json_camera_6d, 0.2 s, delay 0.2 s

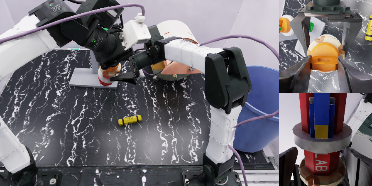R -100 -83 706, -93 37 5, 36 91 -20, 70. L -78 -109 622, 38 3 92, 35 92 -18, 38. Camera 708, 6 -69 -72
{"right": {"position": [-0.100, -0.083, 0.706], "rotation": [0.120, 0.168, 0.978, 0.356, 0.913, -0.200], "gripper": 0.070}, "left": {"position": [-0.078, -0.109, 0.622], "rotation": [0.854, -0.395, -0.339, 0.353, 0.918, -0.181], "gripper": 0.038}}

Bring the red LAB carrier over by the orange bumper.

{"right": {"position": [-0.100, -0.083, 0.706], "rotation": [0.120, 0.168, 0.978, 0.356, 0.913, -0.200], "gripper": 0.016}, "left": {"position": [-0.079, -0.109, 0.622], "rotation": [0.855, -0.396, -0.336, 0.354, 0.918, -0.181], "gripper": 0.027}}
